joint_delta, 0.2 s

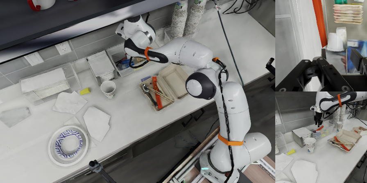R joints -21 52 28 -62 -31 122 -62, 823 -80 127, 22 -9 -97, -91 34 -24, 48. Camera 173 421 1119, 34 -30 -89, -65 -76 1

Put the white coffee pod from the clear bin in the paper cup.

R495502503500504502490499
